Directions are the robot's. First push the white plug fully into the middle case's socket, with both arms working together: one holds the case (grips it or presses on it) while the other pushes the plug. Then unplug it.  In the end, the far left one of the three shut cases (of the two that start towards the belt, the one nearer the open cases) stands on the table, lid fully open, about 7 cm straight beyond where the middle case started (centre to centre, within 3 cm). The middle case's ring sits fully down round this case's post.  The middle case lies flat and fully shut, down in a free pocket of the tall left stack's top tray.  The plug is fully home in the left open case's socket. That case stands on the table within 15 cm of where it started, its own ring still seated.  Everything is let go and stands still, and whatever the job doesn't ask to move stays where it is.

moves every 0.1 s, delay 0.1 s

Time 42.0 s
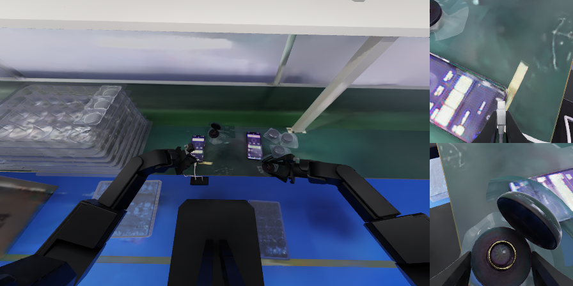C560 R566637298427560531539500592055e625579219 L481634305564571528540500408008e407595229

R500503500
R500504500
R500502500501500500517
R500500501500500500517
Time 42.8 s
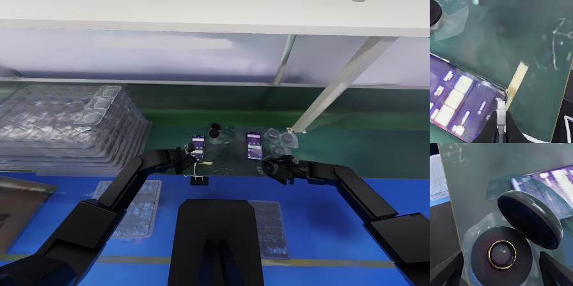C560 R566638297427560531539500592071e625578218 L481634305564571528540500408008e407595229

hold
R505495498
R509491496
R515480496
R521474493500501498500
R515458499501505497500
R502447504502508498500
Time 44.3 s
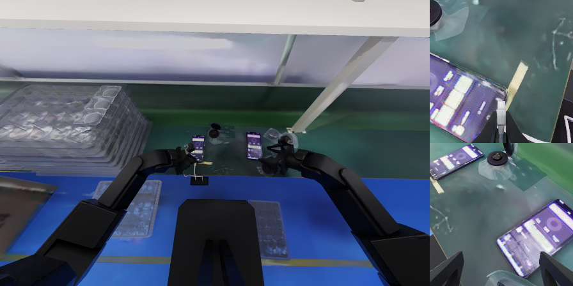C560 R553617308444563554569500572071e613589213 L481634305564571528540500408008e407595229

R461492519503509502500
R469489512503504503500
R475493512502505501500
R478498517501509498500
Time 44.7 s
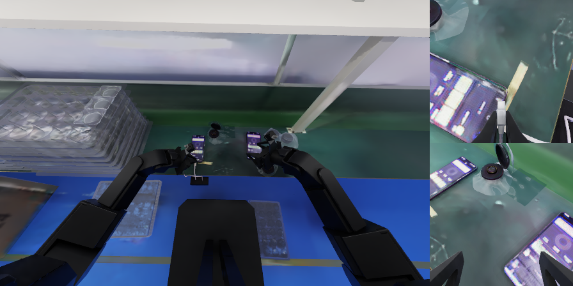C560 R543618313451562561577499564071e600598216 L481634305564571528540500408008e407595229

R463496519502509502500
R460499518502507503500
R467505518501507501500
R475508516500506500500
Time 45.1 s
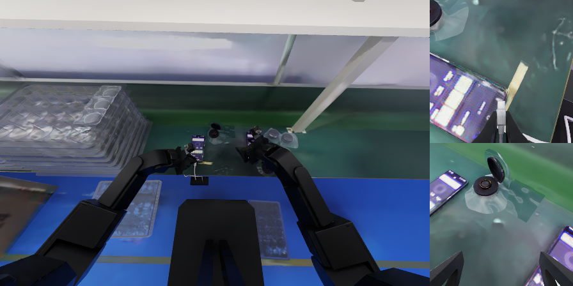C560 R530618320456560567583499555071e588604220 L481634305564571528540500408008e407595229

R472509515500506501500
R473511517500508500500
R471510515499506501500
R471510516500506501500
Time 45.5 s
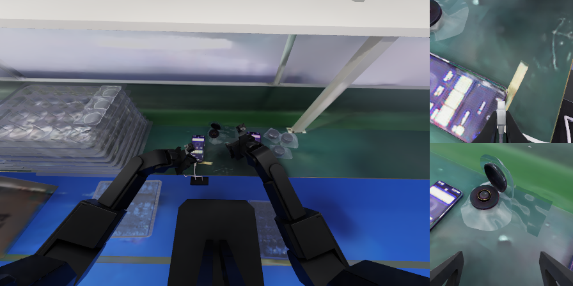C560 R519622325462561570588500547071e574608224 L481634305564571528540500408008e407595229

R475511518501507499500
R473513515499506500500
R475510513499504501500
R484509513500503500500e490500516
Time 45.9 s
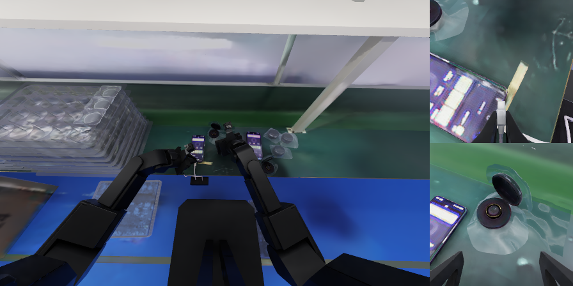C560 R509626331468560573592501539071e563609228 L481634305564571528540500408008e407595229

R490508512500503499500e498499517
R492507509
R497505506
R498504506
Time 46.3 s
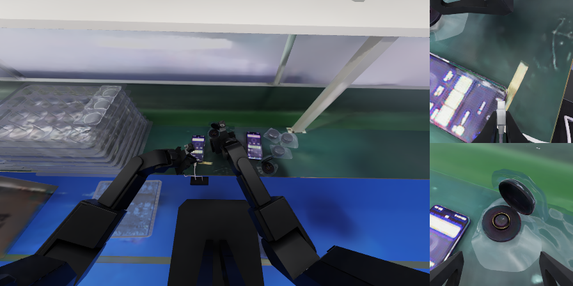C560 R506629334471561574593500537071e561609233 L481634305564571528540500408008e407595229

R498502508
R498501509e507498515
R498502509e509497516
R499502506
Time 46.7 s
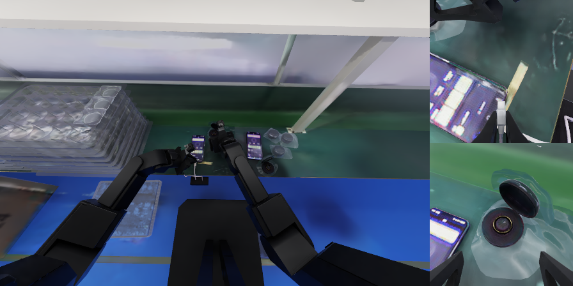C560 R503629336469560574593502537071e560609235 L481634305564571528540500408008e407595229

R508506506
R508507505
R508504505
R508502504e510498507
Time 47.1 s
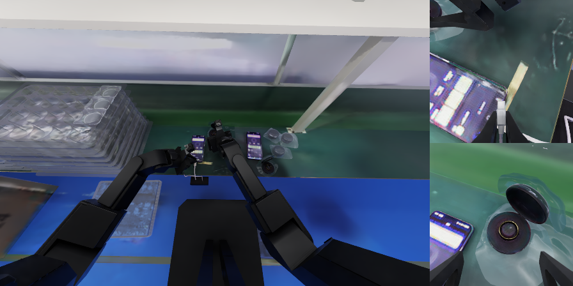C560 R503631338470560574593501537071e561609238 L481634305564571528540500408008e407595229

R508501503e510498506
R508501503
R508501503
R507501503
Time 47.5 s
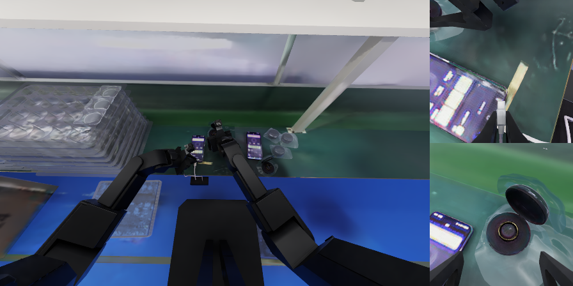C560 R503631338470560574593501537071e562608239 L481634305564571528540500408008e407595229

R507501502
R504500501
hold
hold
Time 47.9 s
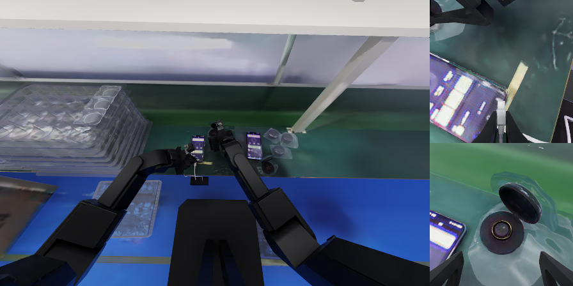C560 R504632338471560574593500537071e563608239 L481634305564571528540500408008e407595229

hold
R499501504
R497503508
R496508512
R494510512
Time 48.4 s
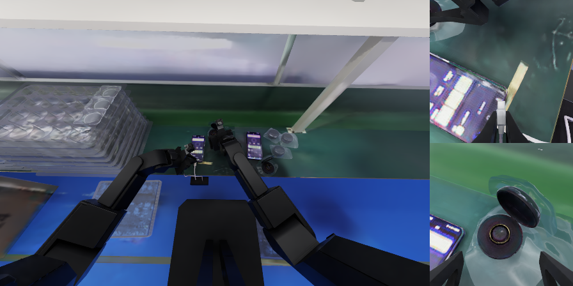C560 R505632341471560575593499537071e563608242 L481634305564571528540500408008e407595229

R494510510499499500500e501496516
R493505505e503497512
R493503503
R500507503
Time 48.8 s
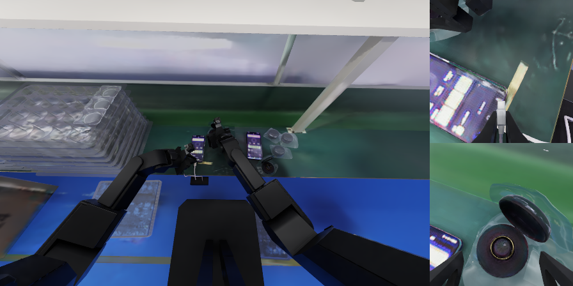C560 R502634344470559575593500538071e563607246 L481634305564571528540500408008e407595229

R500510503
R499506503
R498504504
R497505503e503497509
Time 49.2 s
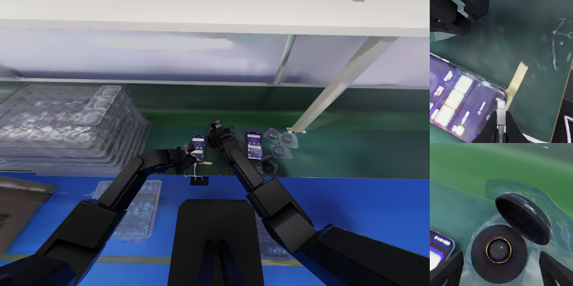C560 R503637345470560574593499537071e563607248 L481634305564571528540500408008e407595229

R496505502e503497509
R498504502
R501504501
R501503499
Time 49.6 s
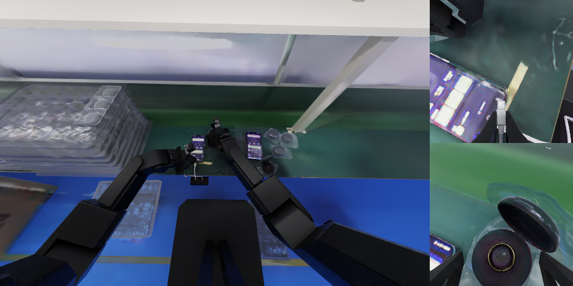C560 R501638346470560574593500538071e564606250 L481634305564571528540500408008e407595229

R500502499
hold
hold
R500501499500500500473
R500501499500500500473
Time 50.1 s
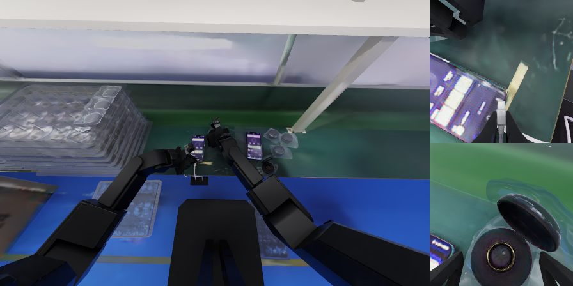C560 R501638346470560574593500538060e564606250 L481634305564571528540500408008e407595229

R501501499500500500484
R501501499500500500489
R500501499499500500489
R500501499499500500489
R501498498 L504502502
R502495495500498500490 L508503503
R504489493500495500490 L513504505
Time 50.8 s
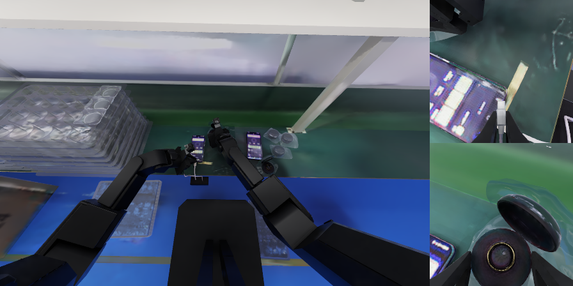C560 R502638346470560574592500538055e565606250 L481634305564571528540500408008e408595229

R506485492501494500490 L520504507
R507486486502489501490 L523505508
R507490479501484501490 L522506507
R515495477501483499490 L521507507
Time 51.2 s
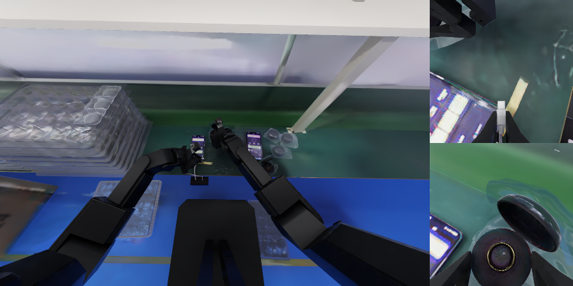C560 R504635341458560568585500552055e574604249 L488635307565570529540501408008e412598232

R516496477501483499490 L521506507
R512493478501482500490 L521506507
R510492478501482501490 L521506507
R512493480502483500490 L519505506
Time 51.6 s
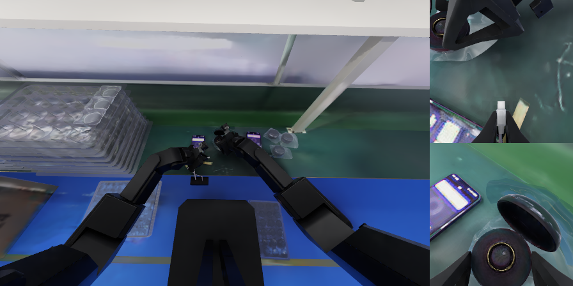C560 R510635331442561554569501572055e589600248 L495637309565570529540501408008e417600235

R513494479502483500490 L518504506
R511493481502483500490 L514504506
R510491486502484500490 L511504505
R506491492502489500490 L508503503
